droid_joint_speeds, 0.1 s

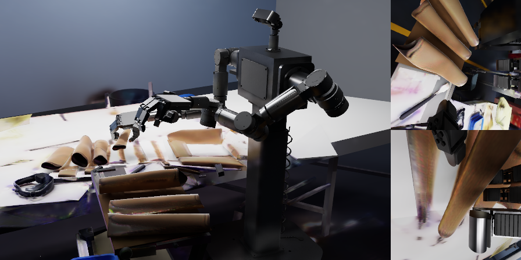R joints -87 95 -81 84 2 -2 145, 562 -563 -18, 8 -24 -97, -81 55 -20, 48, tips -58 -63 139, -73 -122 140, -45 -132 134, -6 -90 64. L joints -138 -114 -27 54 -113 86 -90, 568 102 278, 40 -20 -90, 66 74 13, 87, tips -58 65 140, -77 161 130, -56 189 129, -11 105 32. Camera 946 1615 822, -32 -88 -34, -94 34 0

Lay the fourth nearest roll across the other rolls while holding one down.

[0.00, 0.00, 0.00, 0.00, 0.00, 0.00, 0.00, 1.00, 0.000, 0.000, 0.000, 0.000, 0.000, 0.000, 0.000, 0.000, 0.000, 0.000, 0.000, 0.000, 0.05, -0.01, 0.55, -0.01, 0.53, -0.50, 0.16, 0.31, 0.000, 0.000, 0.000, 0.000, 0.000, 0.000, -0.005, 0.009, -0.001, 0.000, 0.000, 0.000]
